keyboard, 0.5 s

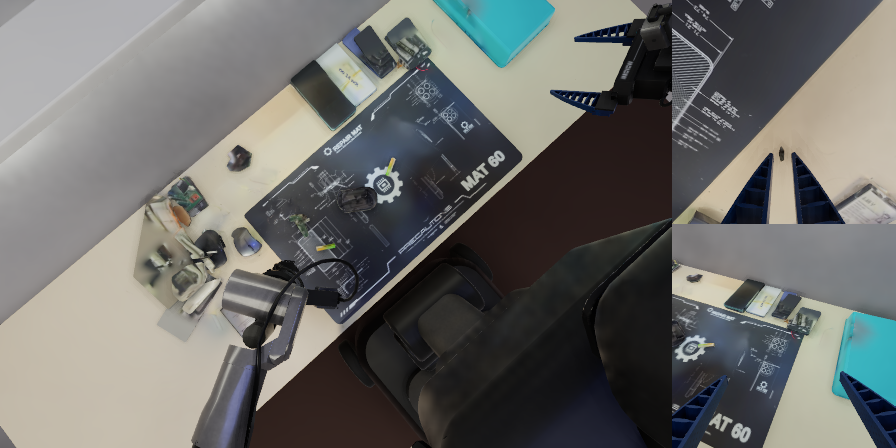R 398 619 336, -72 59 36, 43 -2 90, 101. L -122 864 -60, -1 100 0, -9 0 -100, 16. Camera 883, -1 99 10, 100 1 0

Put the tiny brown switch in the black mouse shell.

L> f5 q1
